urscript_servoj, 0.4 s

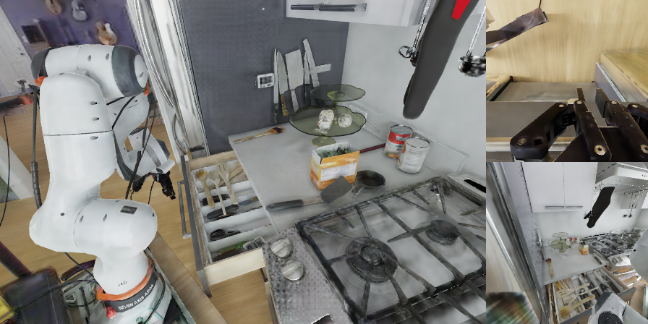R joints 42 22 11 -139 -36 160 110, 273 393 -121, 12 -5 -99, 42 91 0, 20. Camera 44 -478 590, 49 66 -57, 75 -65 -10
servoj([0.7404, 0.3900, 0.1934, -2.4211, -0.6282, 2.7856, 1.9280])
rq_move(195)

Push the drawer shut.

servoj([0.7425, 0.3858, 0.1904, -2.4264, -0.6325, 2.7842, 1.9304])
rq_move(196)
